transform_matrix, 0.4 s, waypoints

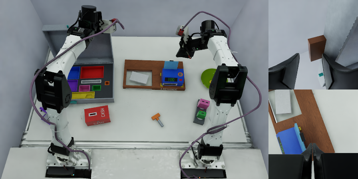R 496 -215 176, 29 73 -62, 93 -37 0, 0. L 589 249 310, 88 8 -46, -46 -3 -89, 45. Camera -166 6 976, 49 0 -87, 1 -100 0
right matrix: 0.226 0.931 0.288 0.496 0.575 -0.366 0.732 -0.215 0.787 0.000 -0.618 0.176; gripper: 0.000
left matrix: 0.087 -0.460 0.884 0.589 -0.996 -0.030 0.082 0.249 -0.011 -0.887 -0.461 0.310; gripper: 0.045

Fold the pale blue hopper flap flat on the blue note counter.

right matrix: 0.226 0.931 0.287 0.496 0.574 -0.365 0.733 -0.215 0.787 -0.001 -0.617 0.176
left matrix: 0.063 -0.446 0.893 0.563 -0.998 -0.029 0.055 0.240 0.001 -0.895 -0.447 0.338; gripper: 0.044
